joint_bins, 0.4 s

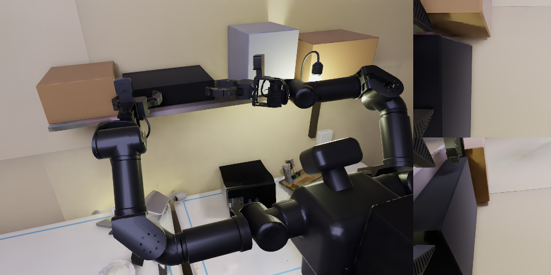R joints 38 -162 -74 -101 -140 -8 -24, 488 231 704, 64 77 -3, 76 -64 -9, 108. L joints 13 91 69 -94 98 52 0, 523 484 700, 99 -16 -4, -16 -99 4, 108. Camera -503 522 1060, 84 -23 -48, -29 -96 -4

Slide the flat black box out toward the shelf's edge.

135 127 124 133 134 132 127 255 132 133 125 134 127 121 120 255
